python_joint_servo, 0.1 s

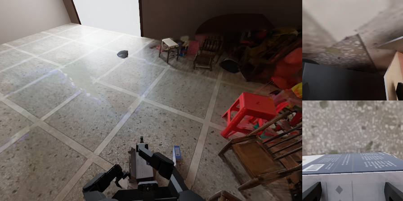R joints -48 -10 66 -40 -56 -45 52, 542 57 171, 30 1 -95, 1 -100 -1, 70. L joints 30 -32 -67 63 108 54 -69, 270 216 74, -52 -44 -73, 65 -76 -1, 95. Camera -48 -16 1464, 70 -3 -71, -5 -100 -1
right.servo_j([-0.843, -0.175, 1.156, -0.700, -0.983, -0.793, 0.909])
right.gripper.move(0.070)
left.servo_j([0.530, -0.552, -1.169, 1.098, 1.890, 0.946, -1.207])
left.gripper.move(0.095)

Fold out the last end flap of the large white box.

right.servo_j([-0.841, -0.107, 1.182, -0.869, -0.968, -0.876, 1.002])
right.gripper.move(0.026)
left.servo_j([0.571, -0.570, -1.190, 1.056, 1.874, 0.908, -1.272])
left.gripper.move(0.069)
